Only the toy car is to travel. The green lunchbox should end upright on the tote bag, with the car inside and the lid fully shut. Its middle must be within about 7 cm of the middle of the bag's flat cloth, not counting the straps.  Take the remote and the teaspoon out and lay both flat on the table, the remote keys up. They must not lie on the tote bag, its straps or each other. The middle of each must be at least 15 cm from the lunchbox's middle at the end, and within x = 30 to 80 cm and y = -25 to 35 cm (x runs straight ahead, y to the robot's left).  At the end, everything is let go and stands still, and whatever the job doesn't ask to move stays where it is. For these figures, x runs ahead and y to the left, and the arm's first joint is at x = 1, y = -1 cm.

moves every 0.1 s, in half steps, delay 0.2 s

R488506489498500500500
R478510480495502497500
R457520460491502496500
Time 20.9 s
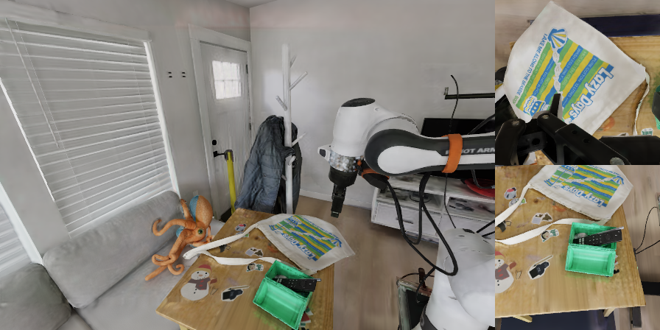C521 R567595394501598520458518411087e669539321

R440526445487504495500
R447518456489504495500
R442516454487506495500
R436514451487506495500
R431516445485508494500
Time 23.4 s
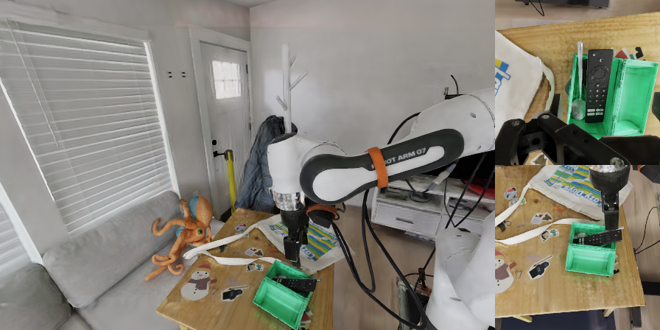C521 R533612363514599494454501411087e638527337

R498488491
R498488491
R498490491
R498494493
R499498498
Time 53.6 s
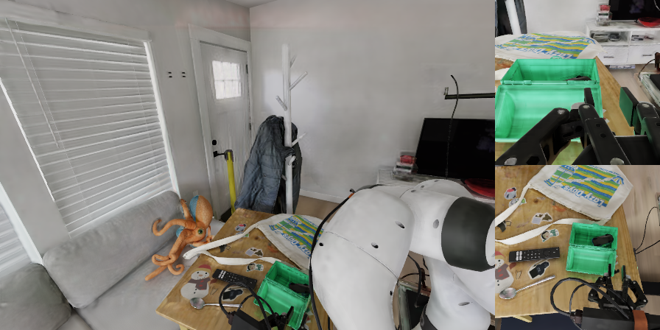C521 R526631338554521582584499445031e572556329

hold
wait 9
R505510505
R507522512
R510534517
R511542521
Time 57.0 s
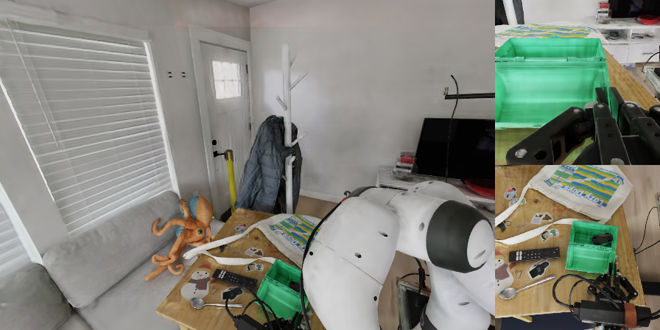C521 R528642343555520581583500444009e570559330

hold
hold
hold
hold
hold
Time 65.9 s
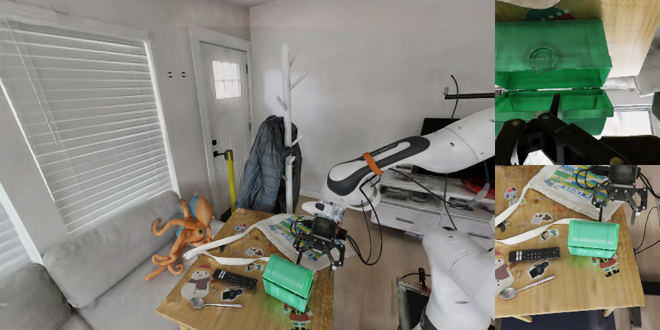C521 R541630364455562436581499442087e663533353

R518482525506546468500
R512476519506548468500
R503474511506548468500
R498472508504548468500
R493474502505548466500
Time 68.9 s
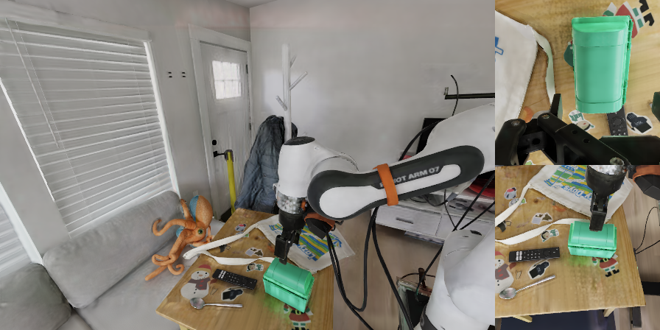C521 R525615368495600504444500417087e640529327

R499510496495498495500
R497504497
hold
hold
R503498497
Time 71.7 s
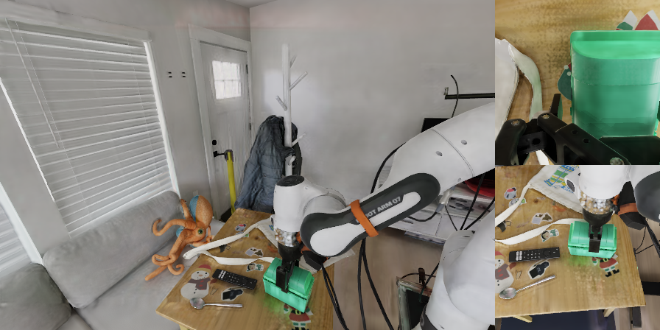C521 R526641367500600499447500415087e630527333

R494508500502500500460
R498504500502500500460
R498502500500500500460
R500502498500500500460
R500504498500502500460
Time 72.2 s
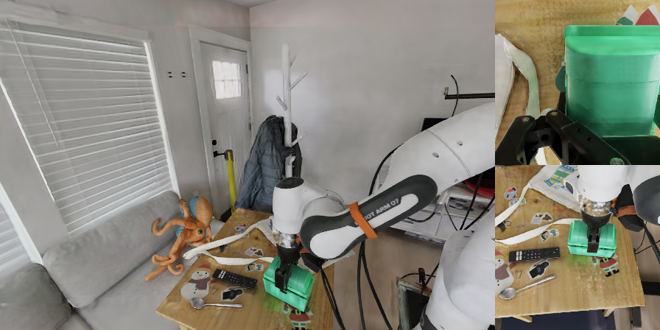C521 R525642367500600500447500415077e629527334

R500504498
R500504498
R500504500
hold
R500488500
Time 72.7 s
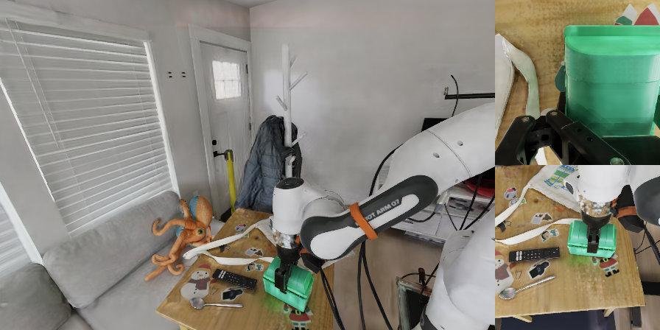C521 R525642367499600501446500416077e629527334

R502474500
R502450500
R502426500
R502404500
R502392499
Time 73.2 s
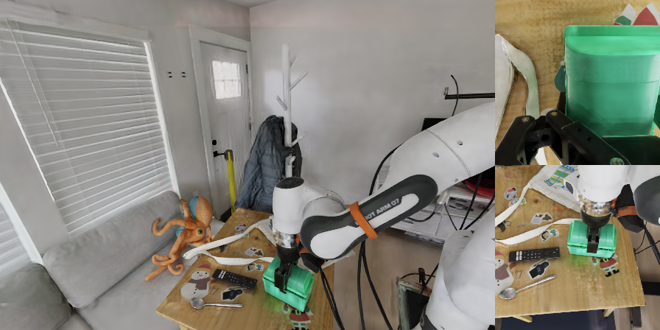C521 R524641367499600500446500416077e629527334

R505400497
R507414496
R509438496
R509454496
R509464496
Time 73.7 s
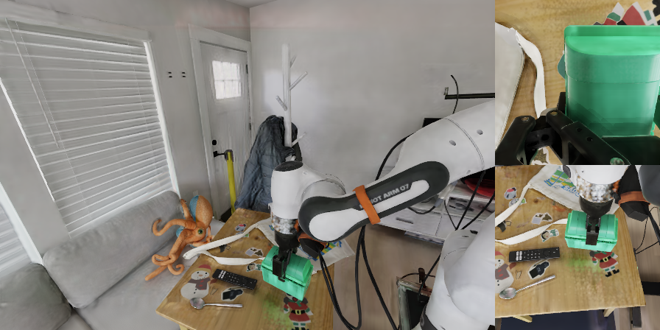C521 R524630367499600501446500416077e633527332

R509468496
R509468496
R507468496
R507470496
R505478495
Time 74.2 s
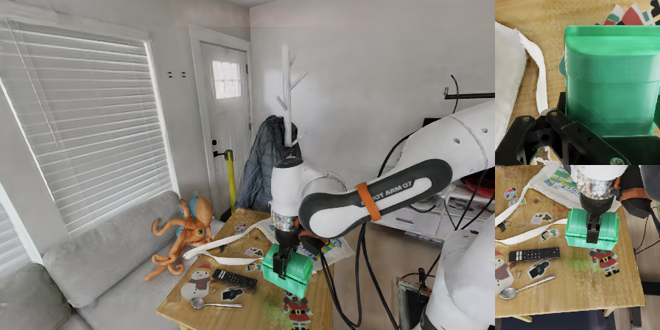C521 R524628367500600501445500416077e634528332

R503488497
hold
R500504500
R500506500
R500506502
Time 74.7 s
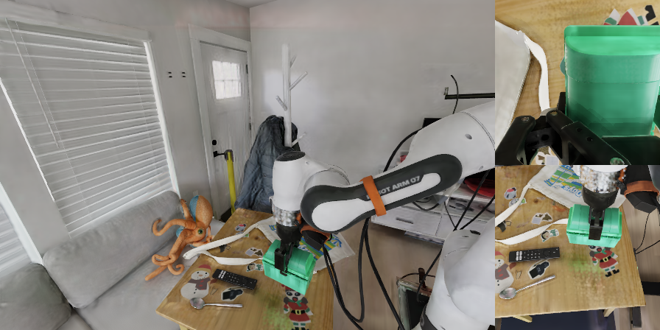C521 R525624367500600501446500416077e635528330

R500506502
R500506502
R500506502
R500506502
R500506502
R500504502
hold
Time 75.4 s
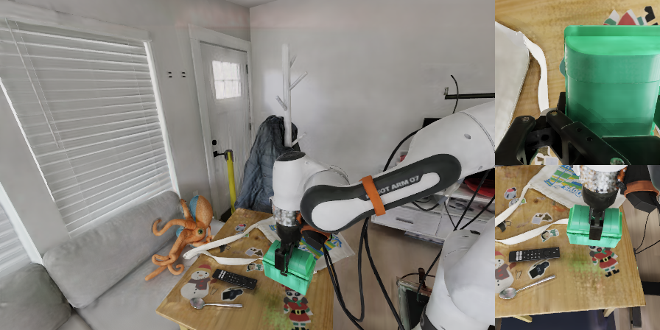C521 R525624366500600500446500416077e635528330

hold
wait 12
R508500517
R514500533
R526500558
R536500577
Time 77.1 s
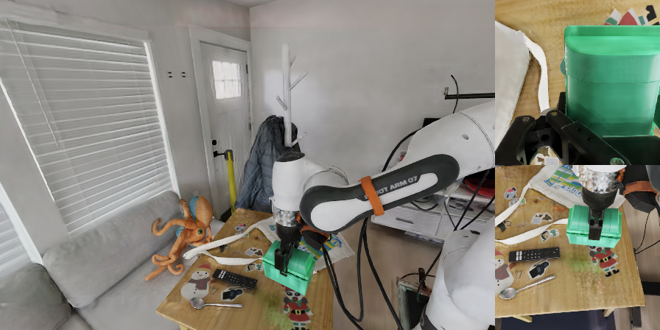C521 R525625367500600500446500416077e635528331

R534498570
R538496576
R540496578
R546496586
R537496565
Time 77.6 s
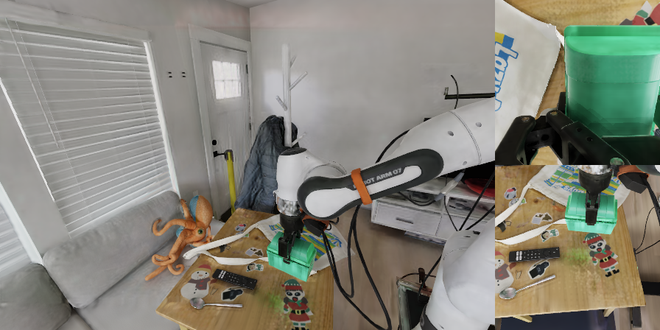C521 R529626379499600498446498416077e635528332

R539496568
R539496572505498497490
R544496586505498497490
R537496567
R538498571
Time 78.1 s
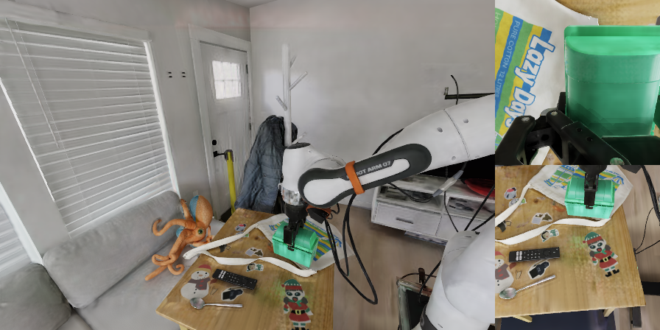C521 R535625392499600498446498416077e635527333

R537500573
R540502587
R532504570
R531504574
R530502578
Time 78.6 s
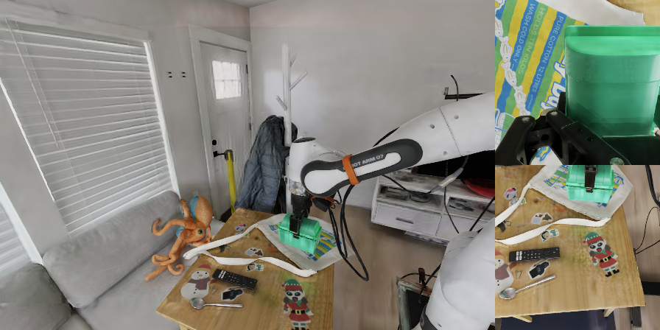C521 R543625405499600499445499416077e635527335

R533500591
R524498574
R523502578
R524506583
R527508587
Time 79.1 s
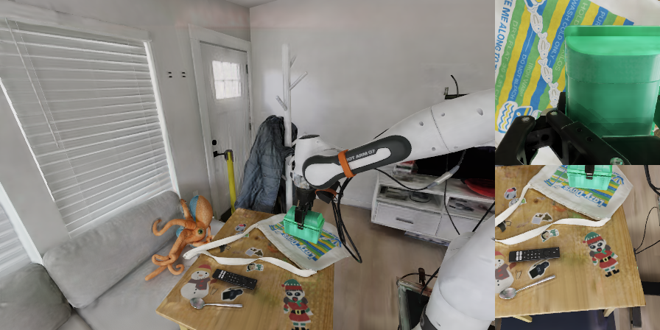C521 R549625416498600499445499416077e634527338

R525526581
R520540567
R513550553
R507538537
R504536524
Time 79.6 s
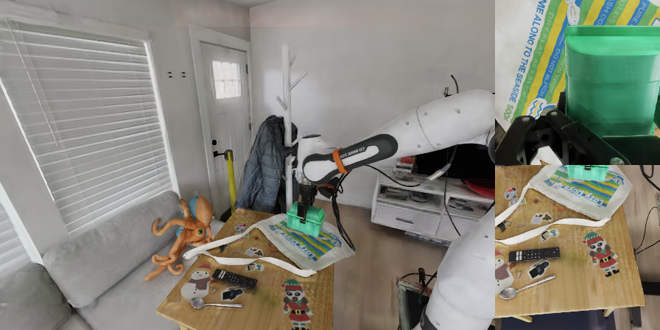C521 R554628428498600500445498416077e631527343

R502530515
R503530513
R504528509
R506528508
R506526508
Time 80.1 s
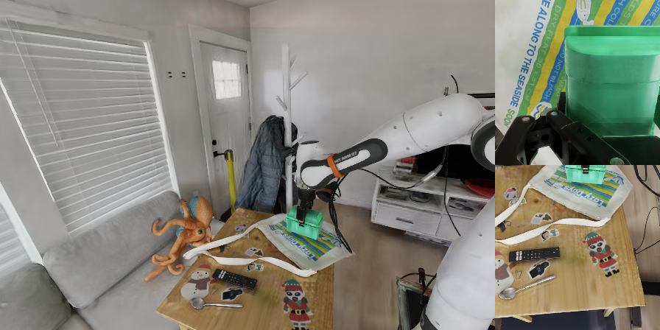C521 R554635432498600499445498416077e628527347

R506526508
R504526507
R504520507
R505514505
R505510505
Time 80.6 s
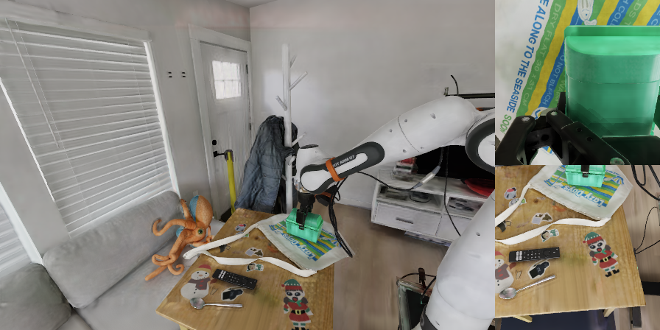C521 R554639432498600499445498416077e627527349

R505506505503496497514
R505506505503496497510
R505506505503496497510
R505506503503498497506
R502506500
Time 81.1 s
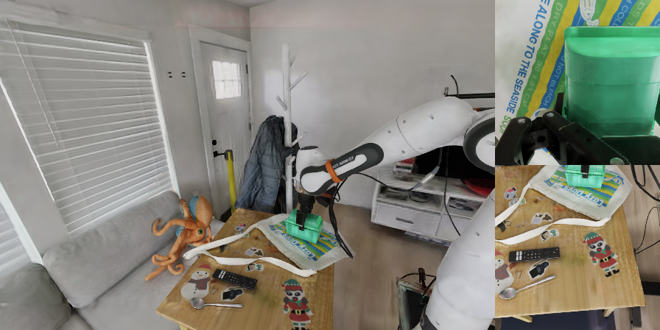C521 R554640432499600500446499416084e627527349

R500506498
R499504498
hold
hold
hold
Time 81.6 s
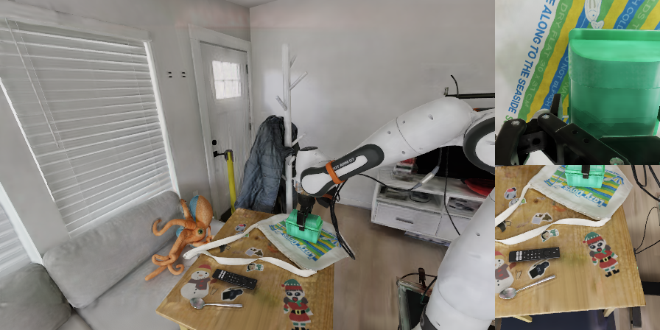C521 R555640433500600501447500415087e627527350

hold
hold
hold
hold
hold
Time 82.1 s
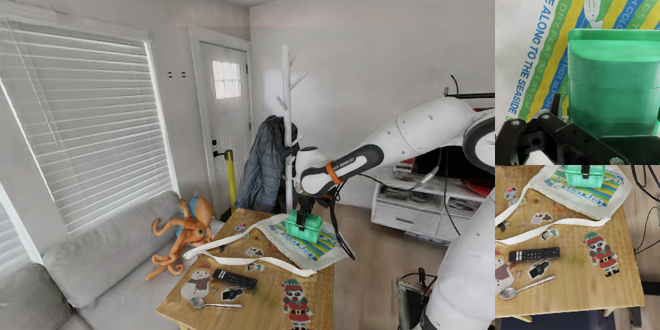C521 R555640433500600501447500415087e627527350

R500480500
R500462500
R500436500
R502412499
R505390495
R506378493
